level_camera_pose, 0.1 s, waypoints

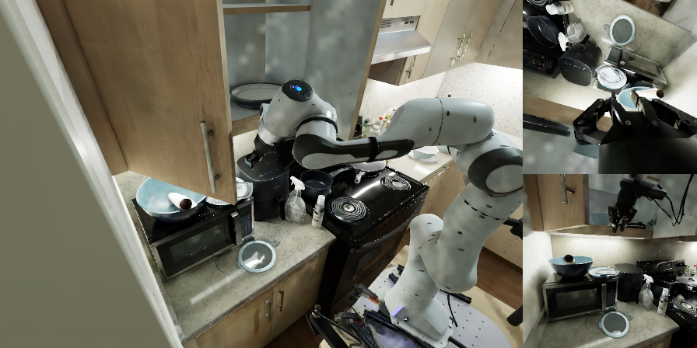R -22 463 725, -31 84 45, -62 18 -76, 39. Camera 1061, 0 58 81, 100 0 0
R495616431469584545438518424039

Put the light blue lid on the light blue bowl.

R494623429465583544442518420035
